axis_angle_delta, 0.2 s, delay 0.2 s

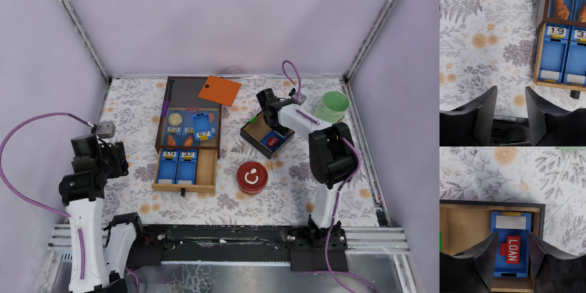R 416 -223 83, 48 -46 -75, -67 -74 2, 41. L 184 335 220, 71 6 -71, 9 -100 1, 39. Camera -174 -3 966, 49 3 -87, 1 -100 -2

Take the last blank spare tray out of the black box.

right position: 1.8 -1.1 0.6; rotation: -0.61 -0.73 -0.31 4.9; gripper: 4.1
left position: 0.0 0.0 0.0; gripper: 3.8
